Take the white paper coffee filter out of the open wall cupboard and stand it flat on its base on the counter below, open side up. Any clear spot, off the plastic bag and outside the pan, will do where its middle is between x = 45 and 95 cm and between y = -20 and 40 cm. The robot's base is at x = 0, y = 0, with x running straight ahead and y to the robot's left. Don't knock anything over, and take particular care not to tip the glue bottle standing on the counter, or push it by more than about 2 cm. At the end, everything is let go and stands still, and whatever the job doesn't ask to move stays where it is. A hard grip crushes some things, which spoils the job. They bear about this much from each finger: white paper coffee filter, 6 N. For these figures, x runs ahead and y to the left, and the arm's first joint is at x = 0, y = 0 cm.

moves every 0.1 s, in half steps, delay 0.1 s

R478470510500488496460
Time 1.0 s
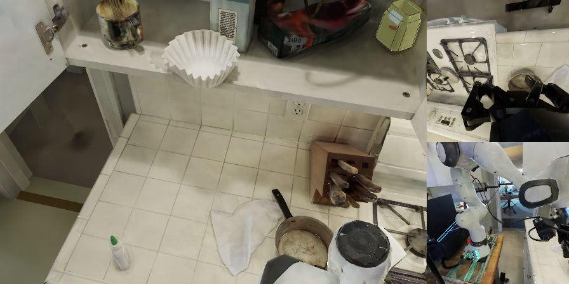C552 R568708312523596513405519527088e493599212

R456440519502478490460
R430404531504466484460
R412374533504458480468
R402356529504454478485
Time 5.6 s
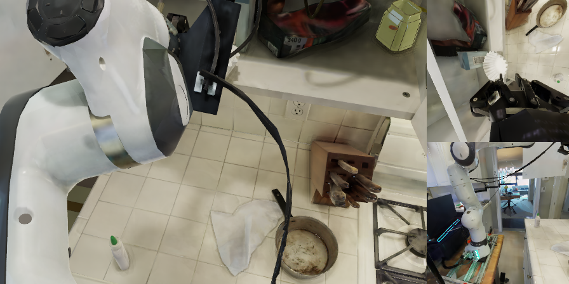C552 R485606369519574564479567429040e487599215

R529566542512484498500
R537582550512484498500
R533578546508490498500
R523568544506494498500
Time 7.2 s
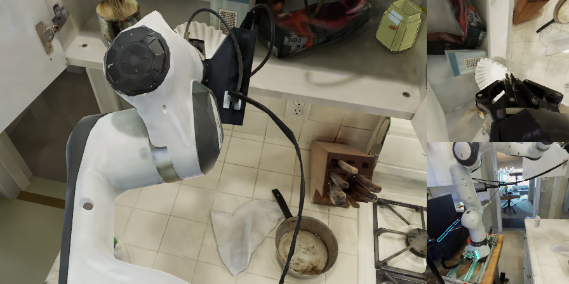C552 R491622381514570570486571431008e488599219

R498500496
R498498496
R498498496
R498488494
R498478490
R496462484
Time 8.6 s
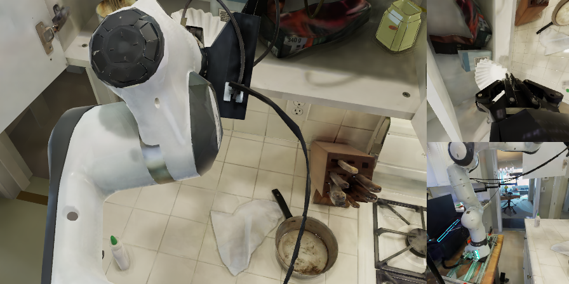C552 R491612375514569571486573433008e488599214

R494500500
R494498500
R496496502
R496496504
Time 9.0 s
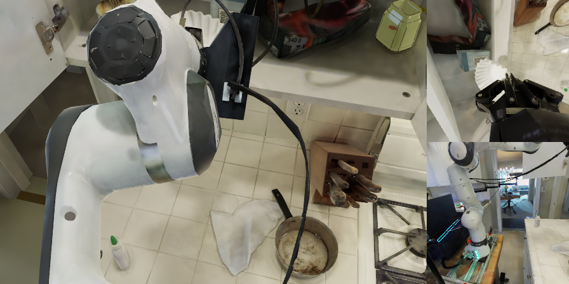C552 R490612375514570570486572431008e488599214

R498500506
R498502506
R500502506
R500502506
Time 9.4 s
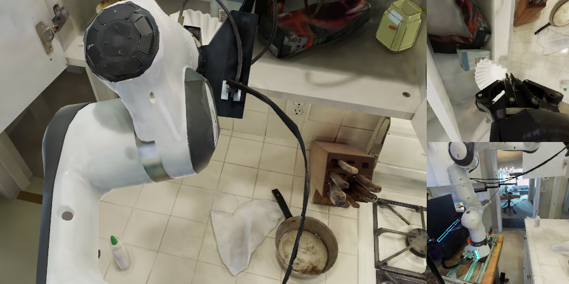C552 R490612375514570570486571431008e488599215

R500502506
R500500504
hold
hold
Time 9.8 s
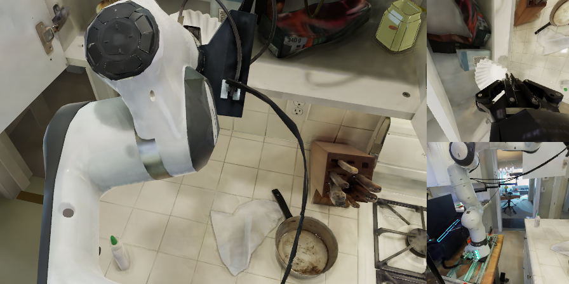C552 R490612375514570570486571431008e488599215

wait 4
R492500470
R483498442
R481500434
R477508410498506500500
R475516392496510500500
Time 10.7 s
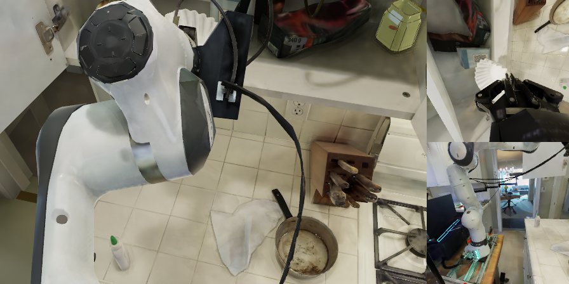C552 R487611372513570570485571431008e488599211

R473524380496512500500
R483522402496510496500
R487536404498512494500
R491550408498514494500
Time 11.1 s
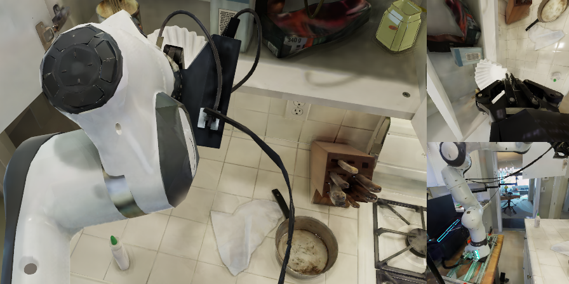C552 R482612360513572568480569430008e487599202

R489564406496516494500
R495554420498514494500
R499562426498514492500
R503572432498514492500
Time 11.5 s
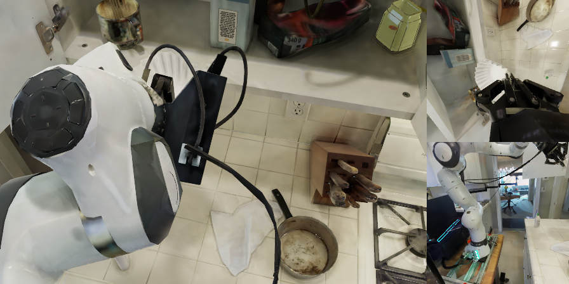C552 R478620351515574565475567430008e487600194

R503586436498516492500
R507572446500514492500
R509576456502514492500
R512580464502514492500
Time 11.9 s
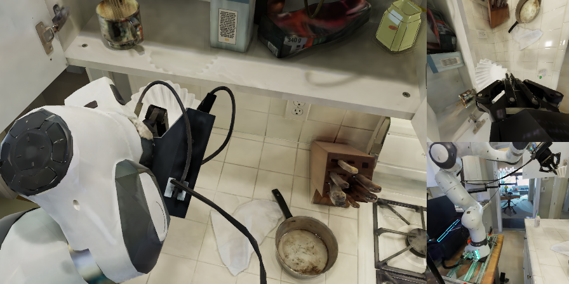C552 R475631345517577561471563428008e486601190

R514590468502516492500
R516574472502512490500
R514576474504512490500
R514578474504514492500
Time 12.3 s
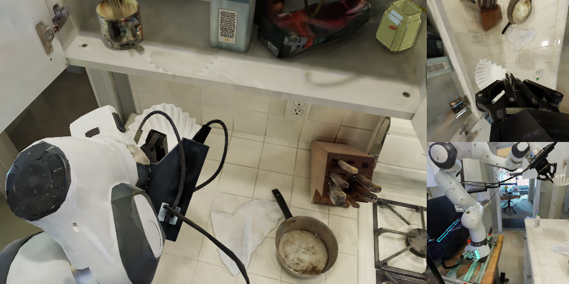C552 R474643343519579558466561429008e485601189

R514586474504516492500
R516570474504512492500
R514574476502512492500
R514578478502512492500
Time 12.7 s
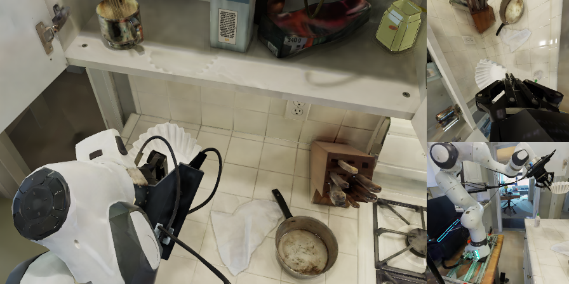C552 R473655342522580556461560430008e483601189

R514588478502514492500
R514574484502510490500
R512580486502510492500
R510584490502510492500
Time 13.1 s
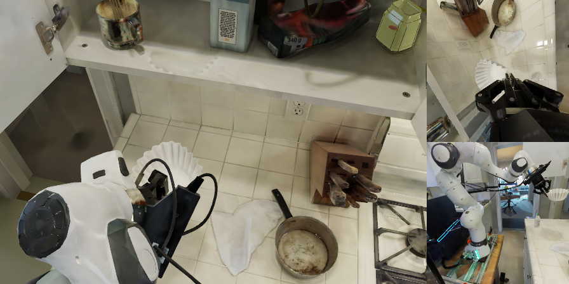C552 R472666339524581553457558431008e482601189

R510594492500512494500
R510580494500510494500
R510584494500510494500
R510586494500510494500
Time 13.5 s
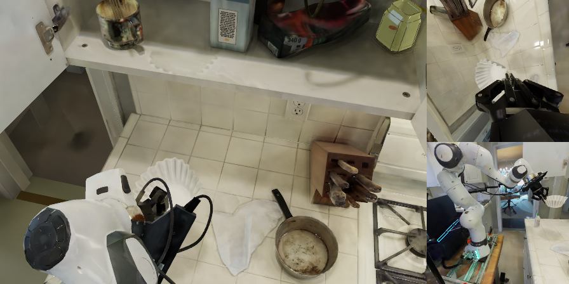C552 R472678337527582550453557433008e480601192

R508596492500512494500
R508580494500508494500
R508584494500508494500
R508588494500508496500
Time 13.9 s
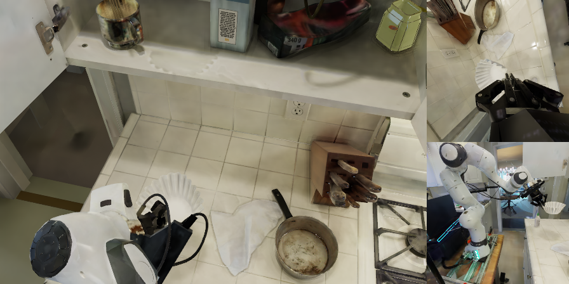C552 R471690336529583547449555434008e478600197

R506598492500508496500
R506582492500506496500
R506586492
R506588492502500494500
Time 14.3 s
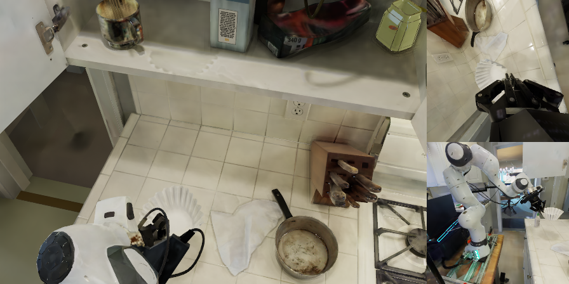C552 R470701336531584545445554436008e477599203

R506598492504498494500
R506584490
R506590492
R506592494
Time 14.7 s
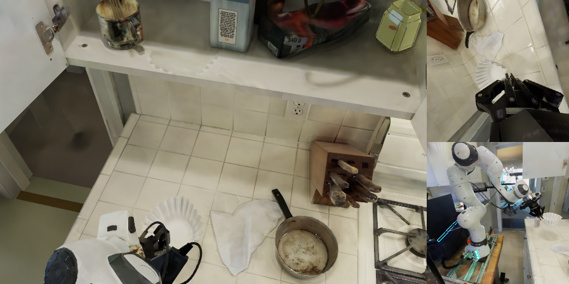C552 R470713335532583546445556437008e478599211

R506598496
R504578494
R502574498
R504564504
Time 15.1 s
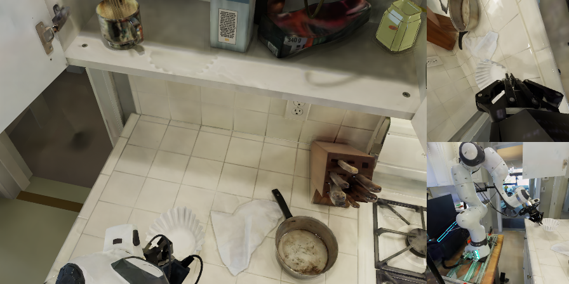C552 R470725335533583545446556438008e480600220

R504560506
R502554504
R502548504
R504540504
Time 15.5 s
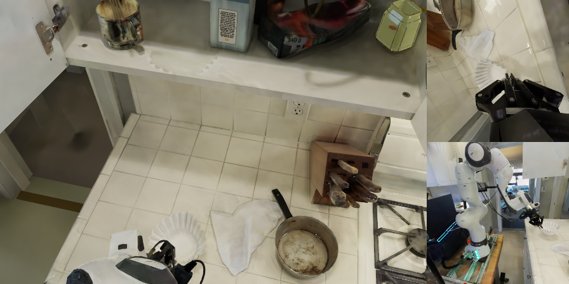C552 R471732336532583546445556438008e483601228

R504532502
R506528500
R506526500
R506520498
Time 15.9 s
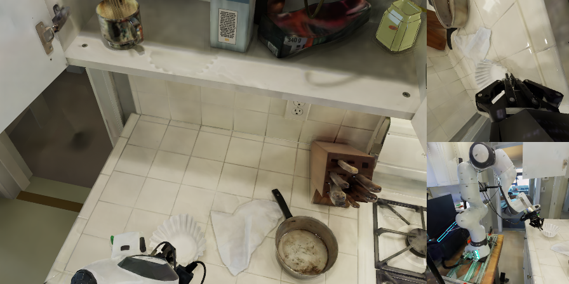C552 R471736337532583546445556437008e485602233

R506522498
R506522498
R506518496
R506514496
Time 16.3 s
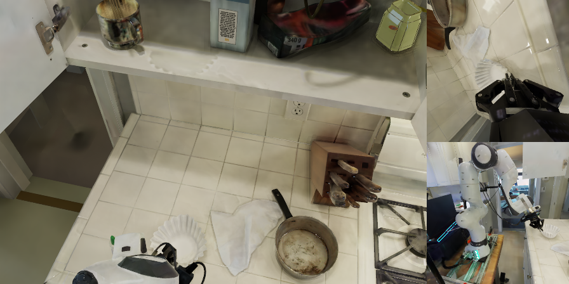C552 R471738337533583546445556438008e486603235

R506510496
R508506496
R508506494
R506506492
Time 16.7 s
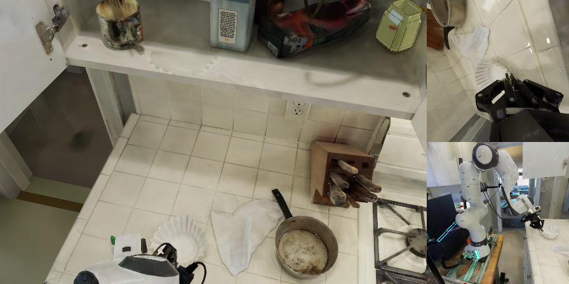C552 R471738338533582546446556437008e487603236

R502506492
R498504490
R498502492
R500500494
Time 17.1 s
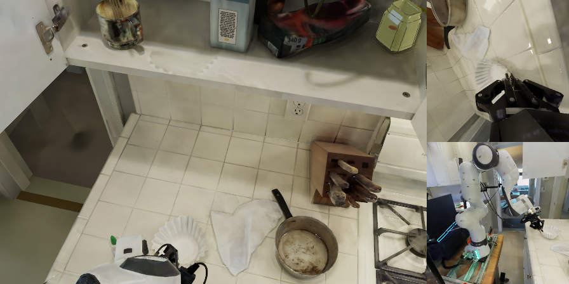C552 R472739337532582546447556437008e487603236

R502498496
R502498498
R502496498
R502496500
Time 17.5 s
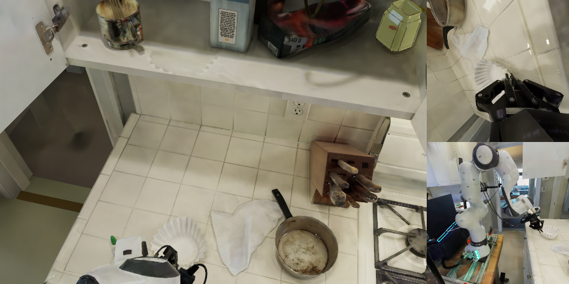C552 R471739336532583546447556437008e487603236

R502496500
R502496500
R502496500
R502496500
R502496500
R502496500500500500524
R502496500500500500524
R502496500500500500524
R500496500500500500512
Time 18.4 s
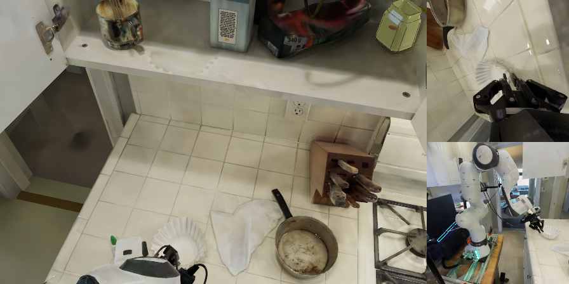C552 R472739336532583546447556437032e487603236

R500496500
hold
hold
hold
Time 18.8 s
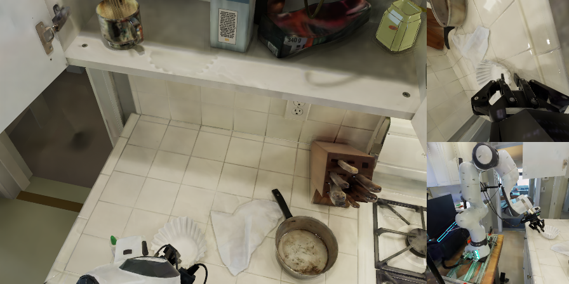C552 R472739337533582547447557437032e487603236

hold
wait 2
R492480488498500500508
R486458480500500500508
R476424470500500500530
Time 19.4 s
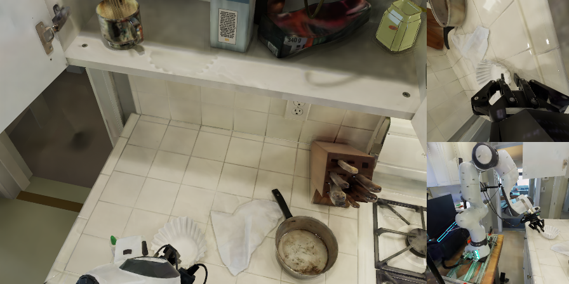C552 R471738336532583545446555436039e485602233

R470396460502498498523
R469382454504498494540
R469380448506498492535
R479414458504498492525
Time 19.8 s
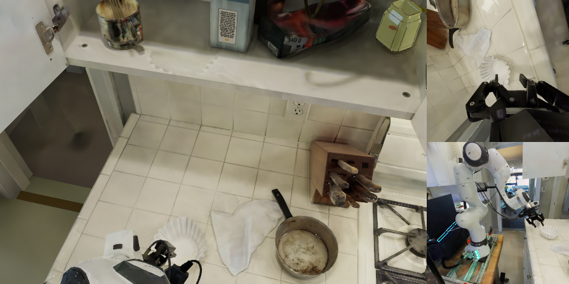C552 R466724332530584545445554436071e479600219

R492450468502500494517
R502482480
R504504490
R500512496494500500500
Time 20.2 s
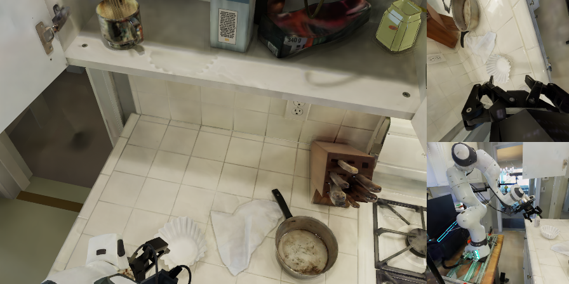C552 R465716328533581548447558438087e474600206

R496510498494500500500
R494510498
R492510500
R492508502
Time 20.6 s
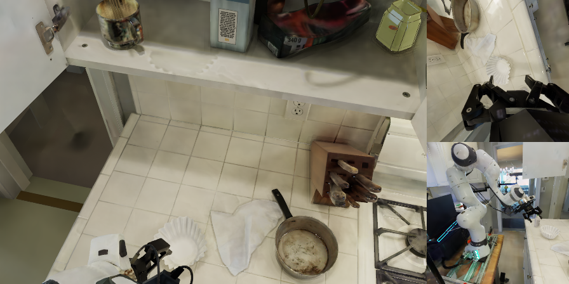C552 R466717328533582547447558438087e474600206

R494506504
R496504506
R496500508
R498498506
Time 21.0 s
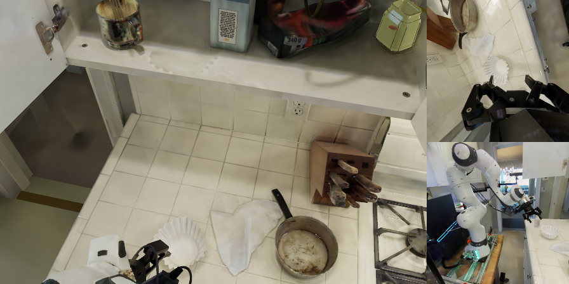C552 R465718327533583546447556437087e475600207

R498498504
hold
hold
hold
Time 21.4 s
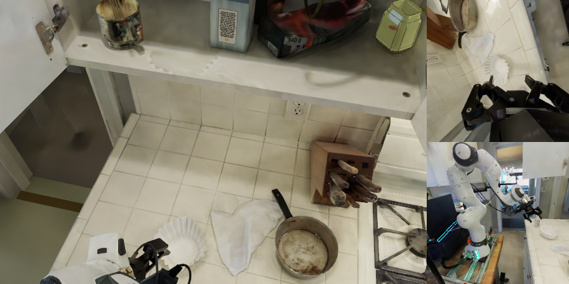C552 R465718328532583546447556437087e475600208

hold
hold
hold
hold
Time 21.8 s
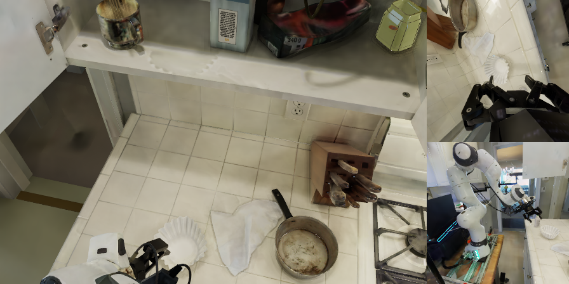C552 R465718328532583546447556437087e475600208

hold
hold
hold
hold
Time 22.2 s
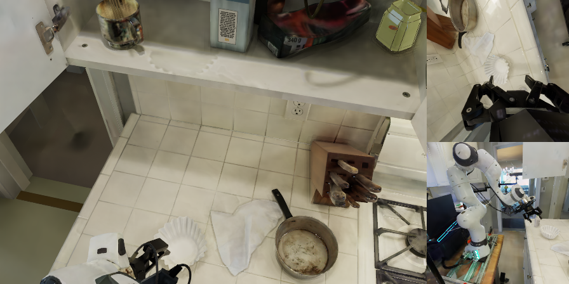C552 R465718328532583546447556437087e475600208

hold
hold
hold
hold
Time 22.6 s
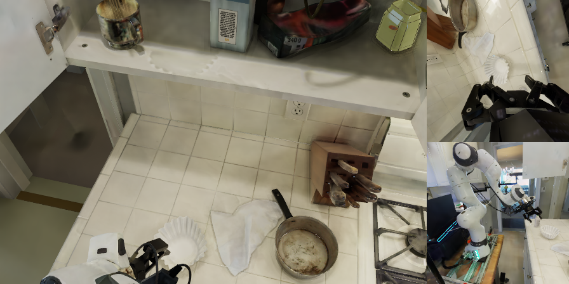C552 R465718328532583546447556437087e475600208

done
